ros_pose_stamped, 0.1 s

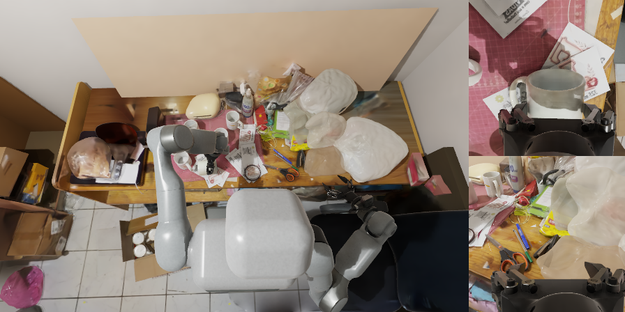R 300 -448 176, 74 32 -59, 41 -91 2, 89. L 420 178 48, -11 24 -96, -99 -3 11, 83. Camera 14 16 1320, 35 1 -94, -2 -100 -2
right_pose: {position: {x: 0.3004, y: -0.4481, z: 0.1756}, orientation: {x: -0.870, y: -0.191, z: -0.447, w: 0.089}}
right_gripper: {position: 0.0894}
left_pose: {position: {x: 0.4198, y: 0.1776, z: 0.0481}, orientation: {x: -0.708, y: 0.694, z: 0.125, w: 0.046}}
left_gripper: {position: 0.0826}

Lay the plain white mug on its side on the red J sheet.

left_pose: {position: {x: 0.4228, y: 0.1786, z: 0.0477}, orientation: {x: -0.704, y: 0.696, z: 0.132, w: 0.052}}
left_gripper: {position: 0.0418}
